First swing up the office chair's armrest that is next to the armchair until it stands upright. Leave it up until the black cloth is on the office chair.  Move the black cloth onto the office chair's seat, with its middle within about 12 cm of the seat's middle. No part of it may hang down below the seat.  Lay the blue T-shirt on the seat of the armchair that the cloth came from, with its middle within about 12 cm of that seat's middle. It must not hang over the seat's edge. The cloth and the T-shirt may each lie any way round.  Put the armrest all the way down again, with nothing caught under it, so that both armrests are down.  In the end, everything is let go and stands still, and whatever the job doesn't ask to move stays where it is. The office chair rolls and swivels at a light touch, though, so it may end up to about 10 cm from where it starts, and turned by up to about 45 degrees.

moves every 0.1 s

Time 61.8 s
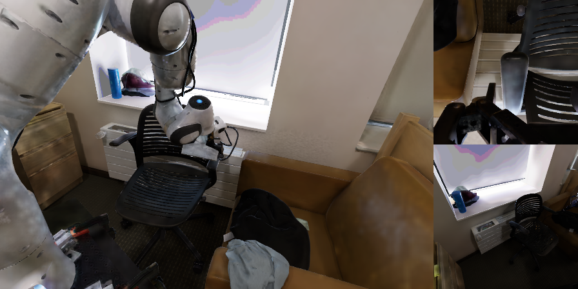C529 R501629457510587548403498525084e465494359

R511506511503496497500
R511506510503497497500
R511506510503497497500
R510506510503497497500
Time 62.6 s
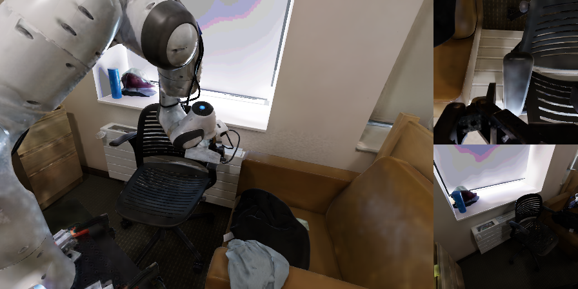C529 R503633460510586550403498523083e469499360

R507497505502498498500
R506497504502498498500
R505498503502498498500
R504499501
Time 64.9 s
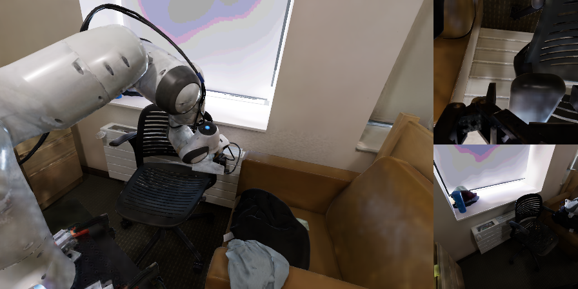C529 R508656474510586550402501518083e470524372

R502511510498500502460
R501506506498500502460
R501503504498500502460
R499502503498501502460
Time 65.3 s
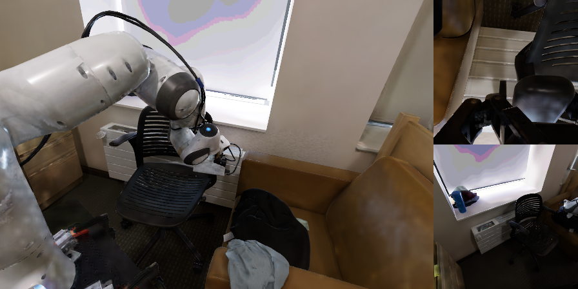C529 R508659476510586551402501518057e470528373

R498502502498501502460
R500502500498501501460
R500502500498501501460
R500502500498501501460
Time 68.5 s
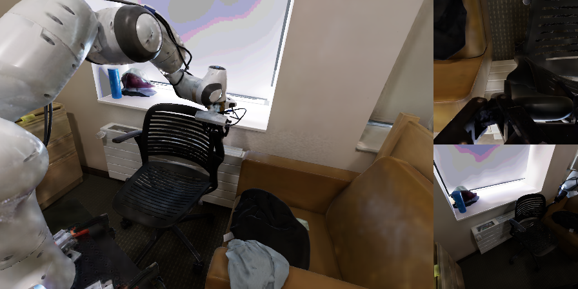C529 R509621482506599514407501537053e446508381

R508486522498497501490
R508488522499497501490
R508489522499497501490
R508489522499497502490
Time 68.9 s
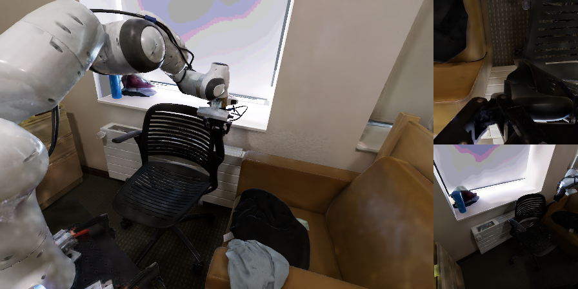C529 R510619484504600507407501537053e448515383

R508490523499497502490
R508491521500497501490
R507492519502497501490
R506494517503498500490
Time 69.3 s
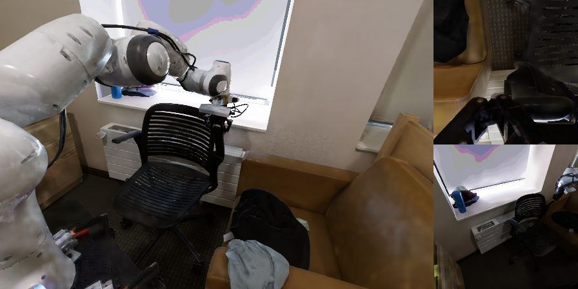C529 R511618486502600503407501536053e450522384

R506494514504498500490
R505495513504499500490
R505495512504499500490
R504496510503499500490
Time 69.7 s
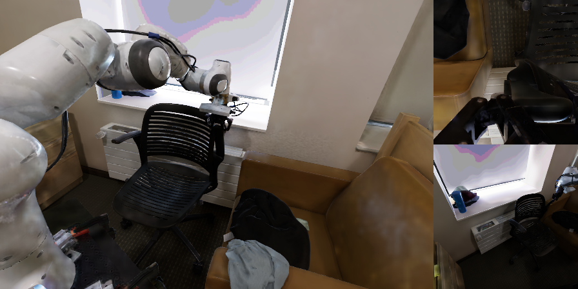C529 R511618489503600504406502535053e450524385

R503496507503499501490
R503497504
R502498502
R501498500
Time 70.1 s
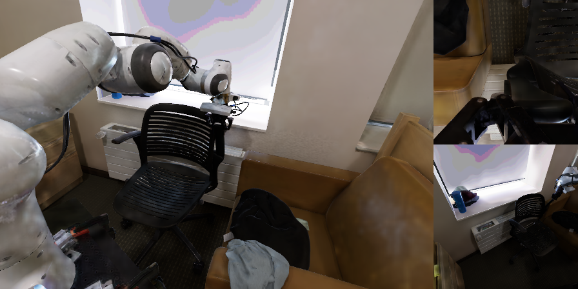C529 R512617490503600506406501534053e451526385

hold
hold
R501499499
R501499499
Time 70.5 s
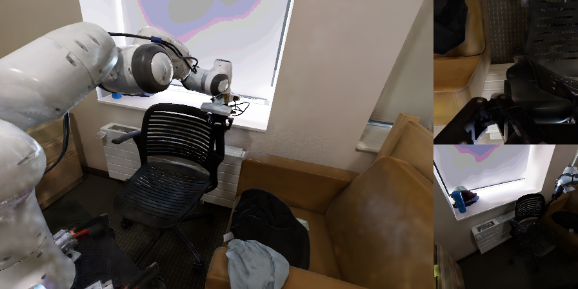C529 R512617490502600506406500534053e451526384

R500499499
R500499499
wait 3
R500499499500500500523
R500499499500500500523
R500492499507499498523
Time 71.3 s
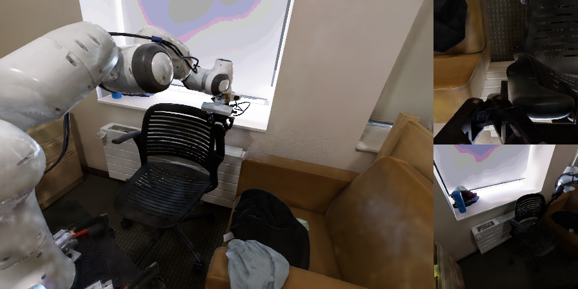C529 R514616491503600509406500535063e451524384

R497489497513499495516
R491491492518499493507
R483493485519498493500
R475500479518498493500
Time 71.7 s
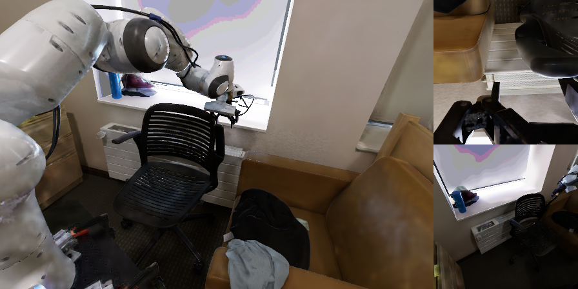C529 R519608497511595530406500535075e450513381

R471510475518498494500
R472517477519499493500
R476521480519499493500
R479522483519499492500
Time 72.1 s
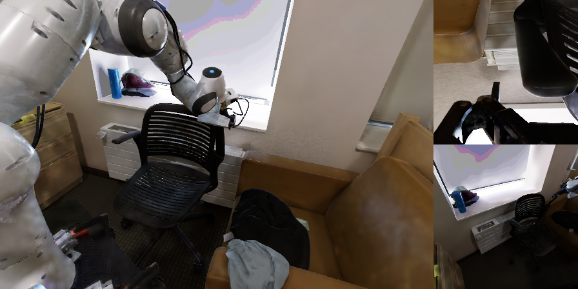C529 R517608493521581554407500536075e452503375

R481522487520499492500
R484521491521499492500
R486523496521499493500
R489528502520499494500
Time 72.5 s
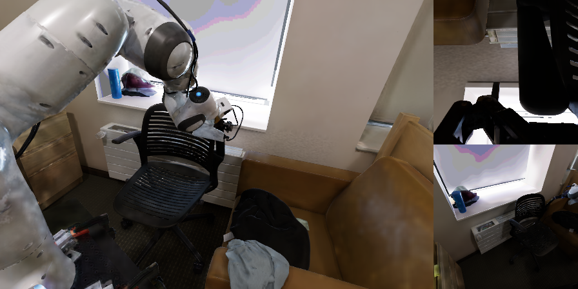C529 R515610490529565570407502537075e466507368

R490533507519499495500
R492539516515499496500
R495543522513499497500
R499537532511499499500
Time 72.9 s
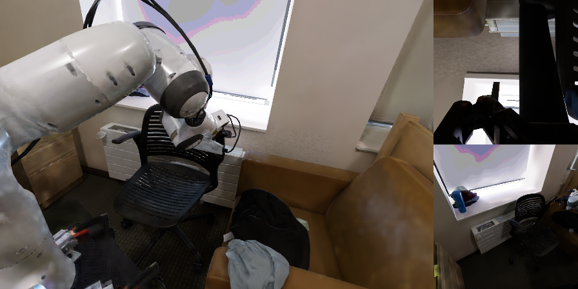C529 R515616490532555577407503537075e476520365

R501530539511500499500
R498522533509500500460
R496518525507501500460
R494516517505501500460
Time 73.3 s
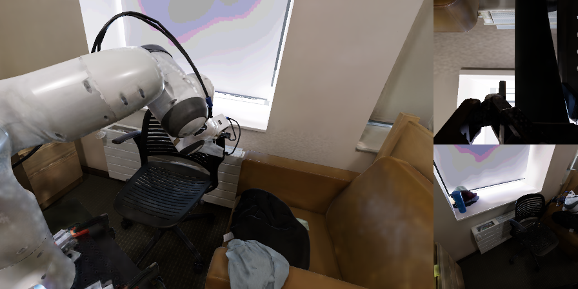C529 R516620497532549581407501536058e477531367

R496515510503501500460
R498515507502500499460e499521504
R498515507502500499460
R497515506502500499460
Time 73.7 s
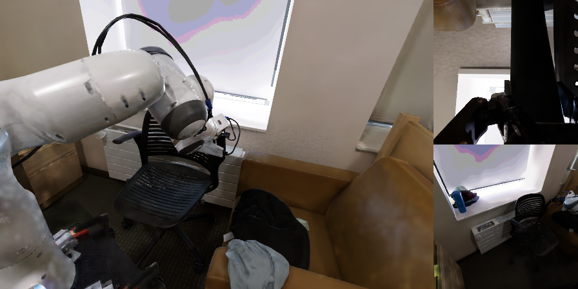C529 R516620498532548582407500536053e477533367

R497515506
R497515505
R496515505
R496515505
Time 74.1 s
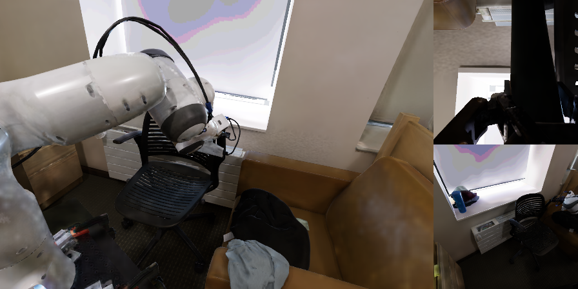C529 R517620499532547582407500536053e477534367

R495515503
R495515501
R494515500
R494515499
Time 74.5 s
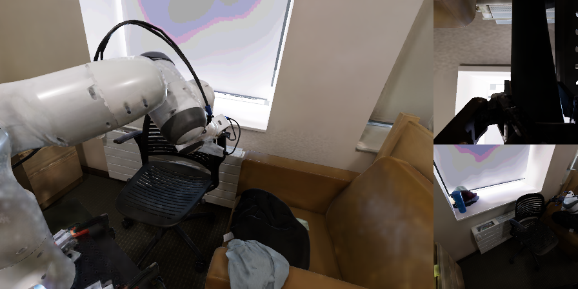C529 R517620500532546582407501536053e477535367

R495513502496501503490
R496511505491502504490
R497509510485502507490
R498508515481501509490
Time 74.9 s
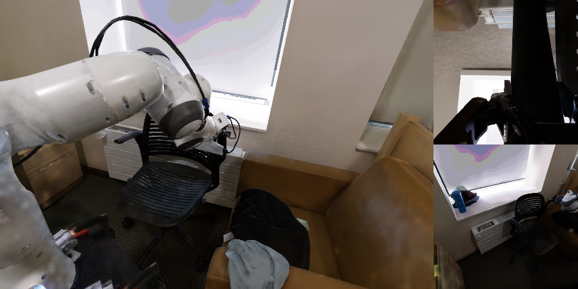C529 R518620501533552579408501538053e473532370

R498507517478500510490
R497506517479500510490
R495505513485500508490
R494506511487500508490
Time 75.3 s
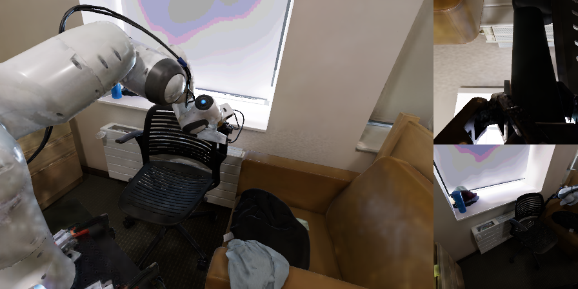C529 R520620505529567568407503538053e458524380

R493507509488500508490
R493508509488501508490
R493509506489501508490
R493510505489502509490
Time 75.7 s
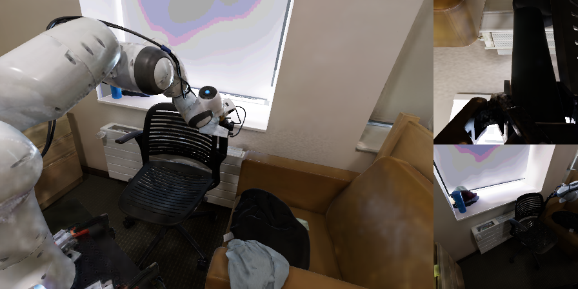C529 R520619508527574562407504536053e451524384

R494511506489502509490
R494511506490503509490
R494512505493504508490
R493512503495504507490
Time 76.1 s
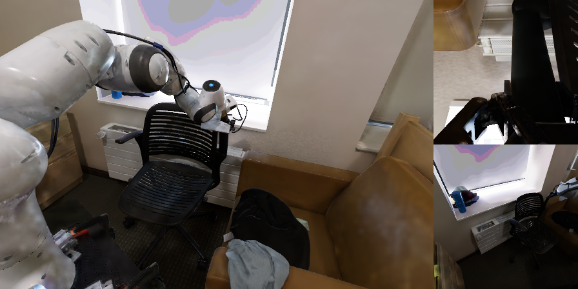C529 R521619510524579556406504534053e448525386

R493512501496504506490
R493512500497505506490
R493512499497505506490
R493512498497505506490
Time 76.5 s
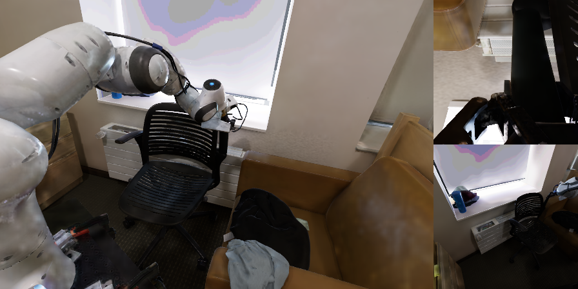C529 R521619511523580555406504534053e448526386

R493512498498505506490
R492512497498505506490
R492512497499505505490
R492512497499505505490
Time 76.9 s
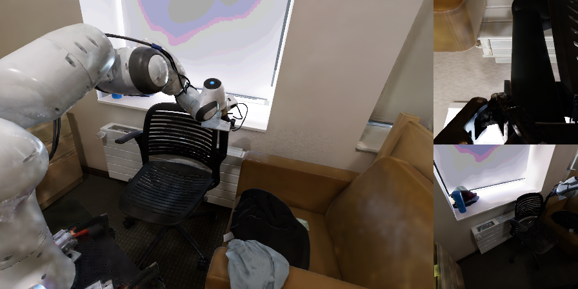C529 R521619511523581554406504534053e448527386

R492512496499504505490
R492512496499504505490
R492512496499504505490
R495506498499504505523
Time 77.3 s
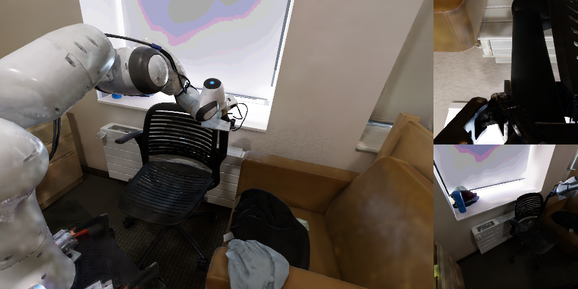C529 R521619511523581554406504535053e448527386

R499500499499504505523
R499500499500502503523
R502497500501499497516
R501485492502498496507
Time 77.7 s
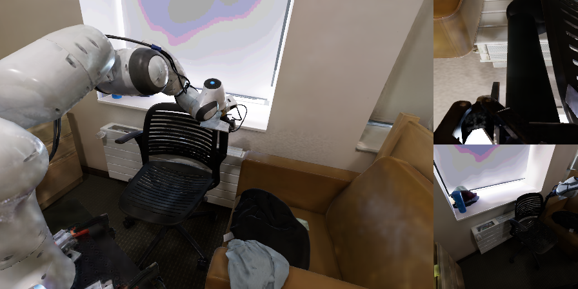C529 R519620511522582553407502536076e448527386

R498474485503498496500
R498477484507498496500
R497482483510498496500
R498491484512498497500
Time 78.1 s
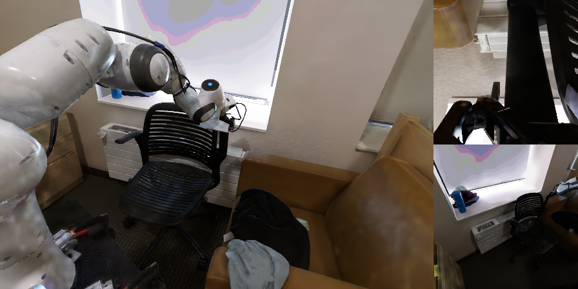C529 R519618511524577559406502535075e450524385

R499497485513498497500
R500500487513498496500
R501500490513499495500
R505504499512499495500
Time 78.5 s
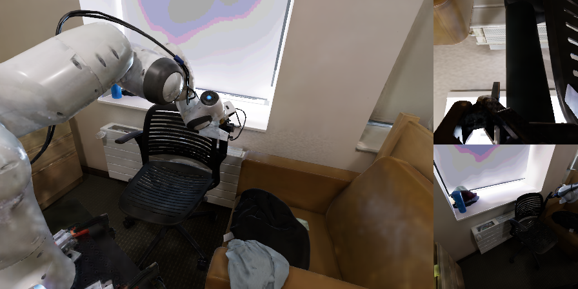C529 R519620509523570568406498534075e458525381

R506506507510499495500
R507504510507499494500
R508501514506500494500
R508498515505500494500
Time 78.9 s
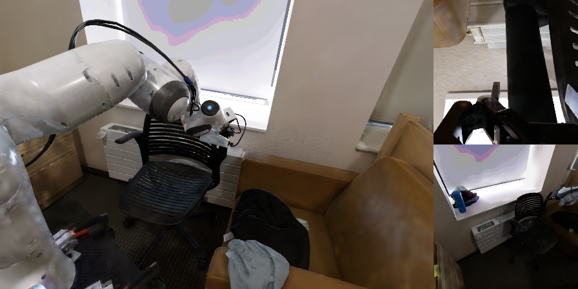C529 R520625510523565572406496533075e463533379

R507495516505500494500
R506493514504500494500
R504492511503500495460
R502490508502499495460
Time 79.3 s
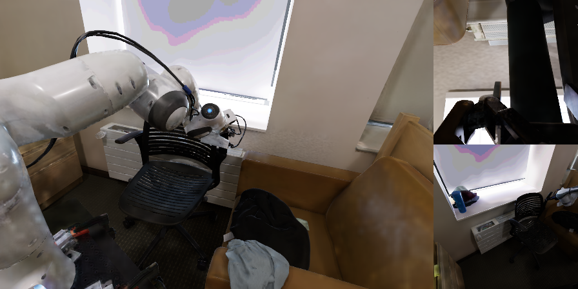C529 R521626513524563574406496534068e462538380

R502490506502499495460
R501489504501499495460
R501490503501499495460
R501490503501499496460
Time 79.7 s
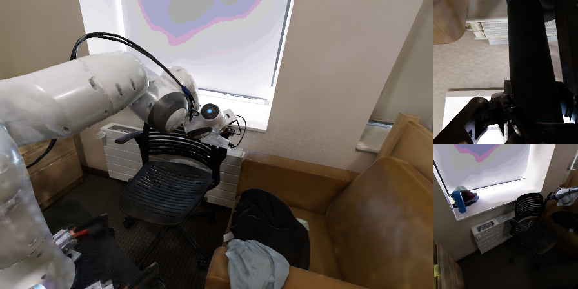C529 R521626513525563574406497534052e462539380

R501490503501499496460
R501490503501499496460
R501490503501499496490
R500490503501499497490
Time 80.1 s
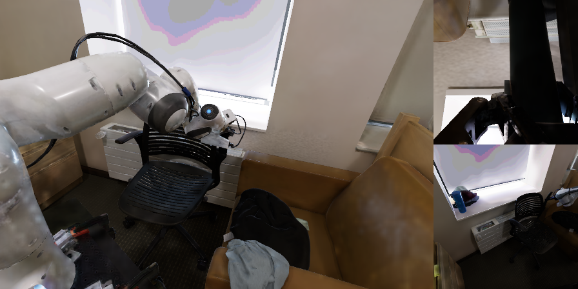C529 R522626513525562574406499533052e461539380

R500490503
R500491503
R500491503
R500491503
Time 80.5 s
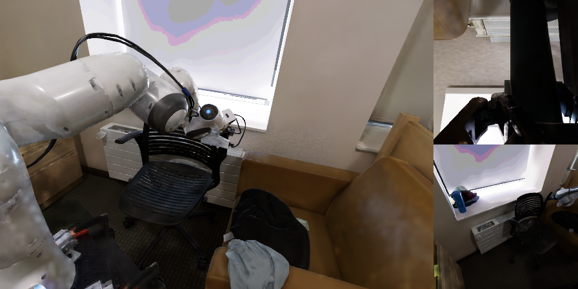C529 R522626513526562574406500533052e461539380

R500491503
R500491503
R500491503497500501490
R500491502494500503490
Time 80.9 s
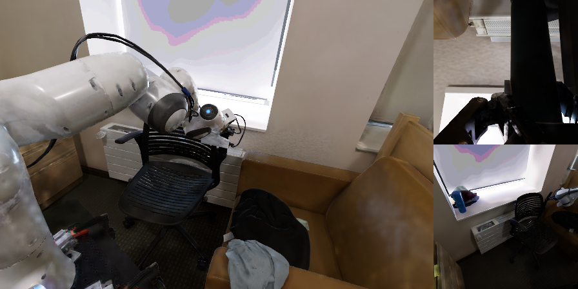C529 R522626513526562574405501532052e460539381

R500491502490501504490
R501490501488502506490
R502490501487504508490
R504490500488506508490
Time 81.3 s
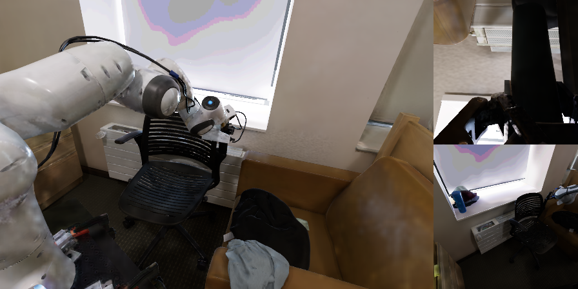C529 R521626514524570567405504531052e455536384

R506490501488508509490
R508490502488509509490
R509491503490509509490
R511491505491510508490
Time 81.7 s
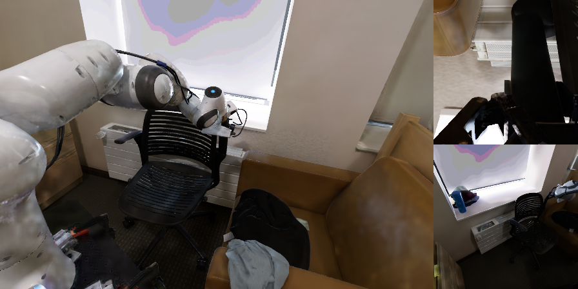C529 R521627513522580556405504531053e450536386

R511490505495509507490
R511491504498509506490
R511491502500509505490
R511491501501509505490
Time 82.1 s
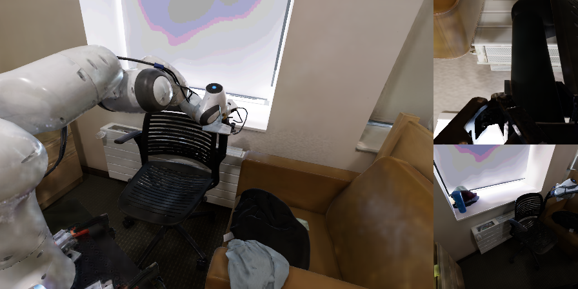C529 R521626515521583552405504531052e449539387

R511491501501509505490
R511491501501509505490
R511491500502509505490
R511491500502509504490
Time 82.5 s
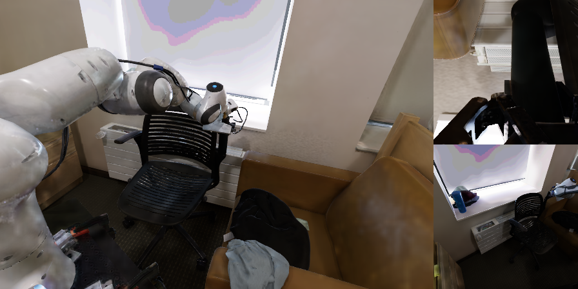C529 R521626515521584551405504532052e450541387

R510491499503509504490
R510491499503509504490
R510491499503508504490
R509491499503508504490
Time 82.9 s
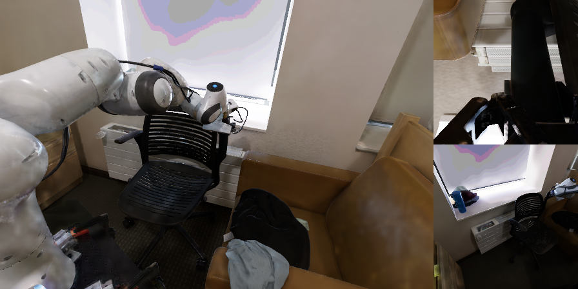C529 R521626515521584551406503533053e450541387

R509492499503507503490
R508492500503507503490
R507492500502505502490
R506492500502505502490
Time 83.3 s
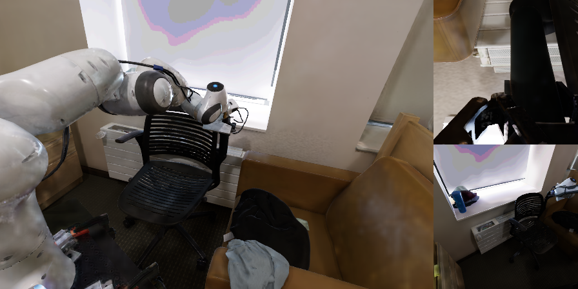C529 R522626515521584550407502536053e450541387

R506492501502504502490
R505492501502504502490
R505493501502503502490
R504493501502502501490
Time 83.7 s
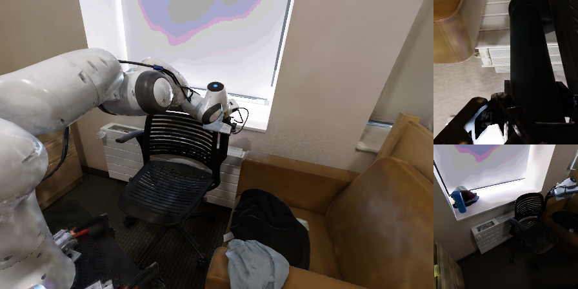C529 R523626514521584550407502537053e450541387

R504493502502502501490
R504493502502502501490
R504493502502502501490
R504493502
R504493502
R504493502
R504493502
R503493502
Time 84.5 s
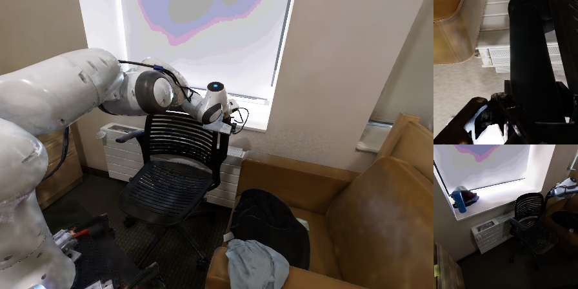C529 R523626514521584550407501538053e450541387

R502495501502501501530
R501497500502501501530
R500498500502501501530
R496516491498499501522
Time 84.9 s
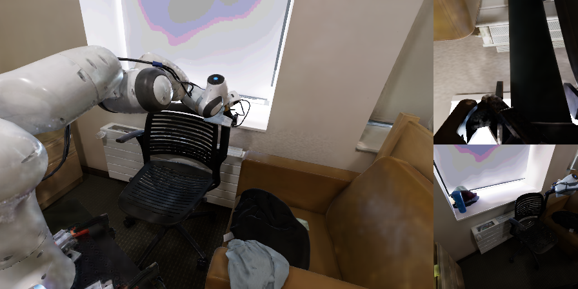C529 R525613520524579556409499540073e450539386

R492541481494498502514
R488559476491498503505
R483554471492500504500
R480543466493503505500
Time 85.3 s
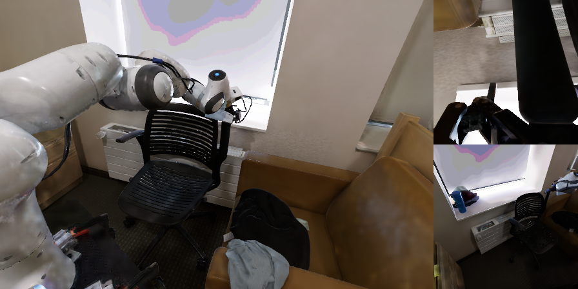C529 R527609520525578557409498542082e451538386

R476527457494508507500
R470512449494512509500
R466509440494516510500
R465511431494519511500
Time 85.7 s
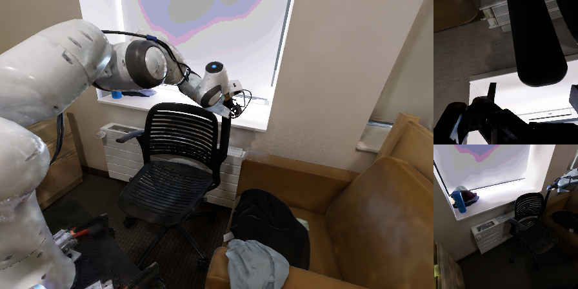C529 R526597517530575559417490555082e447523386

R468529435492513509500
R472545442490507507500
R477556450489502505500
R481560457489500503500
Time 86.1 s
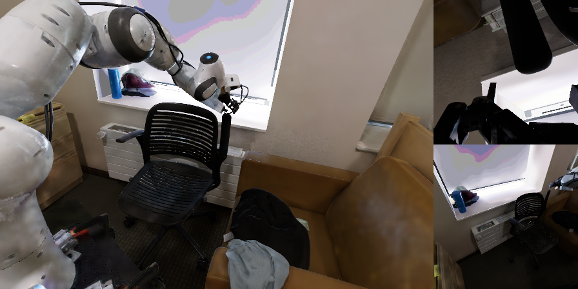C529 R524591511532576557424484563082e441510384

R482560463489499502500
R482558456492505504500
R485552449495512506500
R492549442497519508500
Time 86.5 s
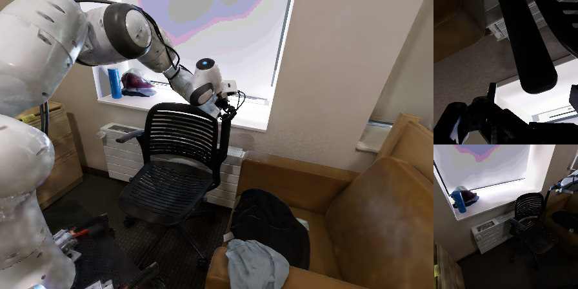C529 R522597505534576555429482568082e439509384

R497547438498522510500
R500549436499524511500
R501551436499524511500
R501552436499524511500
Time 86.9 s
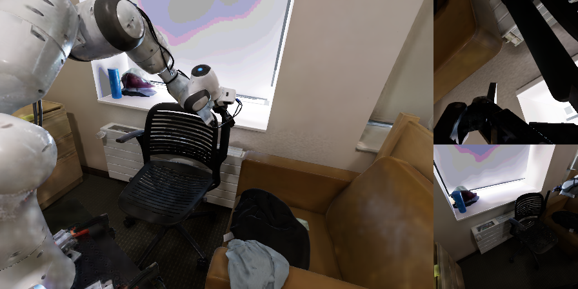C529 R523601496539576552447472580082e436506384

R500552437500524510500
R500551438500524510500
R500550438500525510500
R500549438500525510505
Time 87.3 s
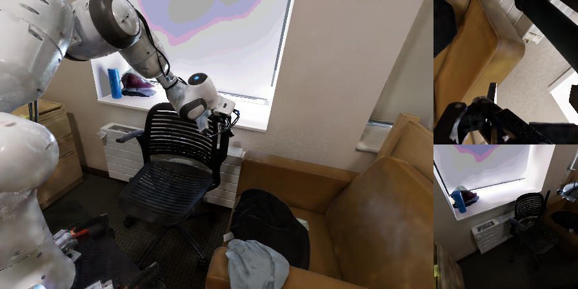C529 R526608484545576546475461589083e433505384

R501548439500525510505
R502550439500524510500
R503551440500524509500
R505552440500525509500
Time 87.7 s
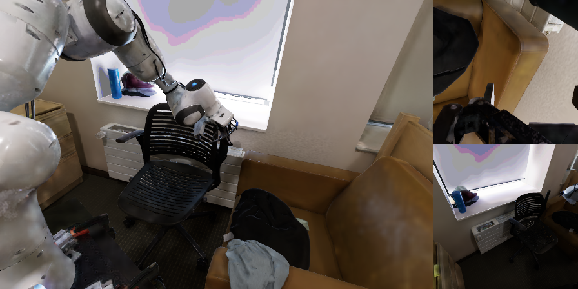C529 R528613473548578540501453588087e430505384

R506553441500525509500
R506554442500525508500
R506555442500525508500
R507555442500525509500
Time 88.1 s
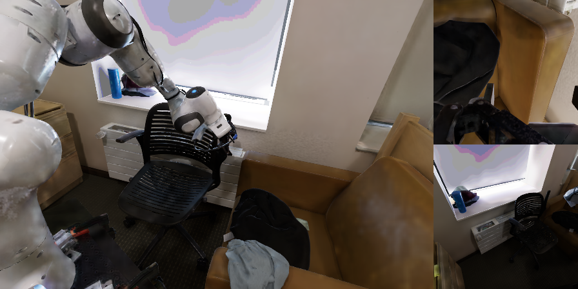C529 R531620463550580534528448581087e429508386

R507555443500525509500
R507555443500525509500
R507556443500524510500
R506557443500524511500
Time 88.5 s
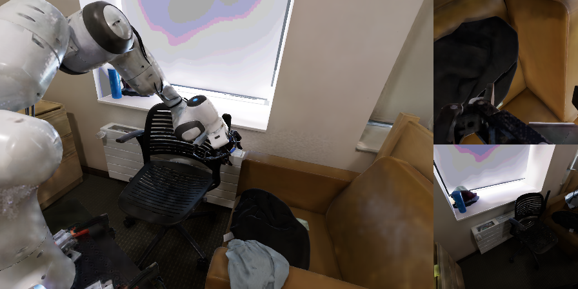C529 R534628453552581527550446567087e428513388

R507557443500525511500
R507557443501525511500
R507557444501525511500
R506557444501525511500
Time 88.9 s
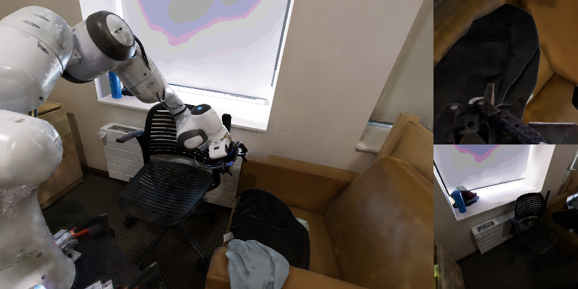C529 R537637443551584520570446547087e428518390

R507557445501525511500
R509557445501525511500
R510557445501525512500
R510556446502524512500
